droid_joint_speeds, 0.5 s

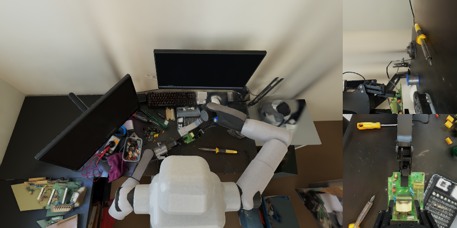R joints 88 44 -102 -104 22 29 65, 349 -82 123, -11 24 -97, 91 42 0, 37. L joints 12 21 23 -94 90 -41 19, 330 -43 94, 41 -91 -2, 0 2 -100, 4. Camera 13 50 1192, 41 0 -91, -2 -100 -1

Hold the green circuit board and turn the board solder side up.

[0.03, -0.02, -0.02, -0.01, -0.05, 0.05, 0.03, 0.47, 0.00, 0.00, 0.00, 0.00, 0.00, 0.00, 0.00, 1.00]
